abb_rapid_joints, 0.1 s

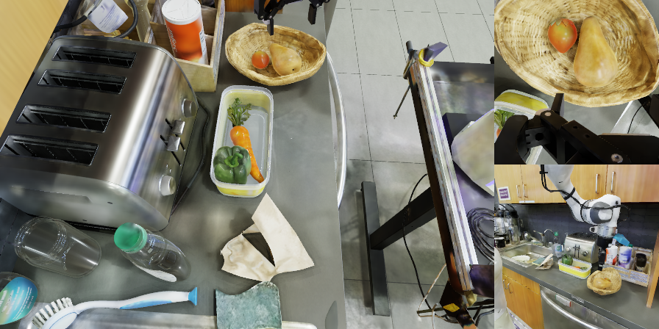R joints -13 1 -12 -134 2 129 -138, 442 -194 144, -7 8 -99, -93 -37 4, 87. Camera 497 376 607, 3 -46 -89, -100 -7 0
MoveAbsJ [-12.6,0.6,-11.8,-133.6,2.0,129.3,-138.0], vmax, fine, tool0;
g_MoveTo 86.6;

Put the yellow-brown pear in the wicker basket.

MoveAbsJ [-12.3,-2.4,-11.3,-134.6,-1.1,126.5,-134.0], vmax, fine, tool0;
g_MoveTo 86.3;
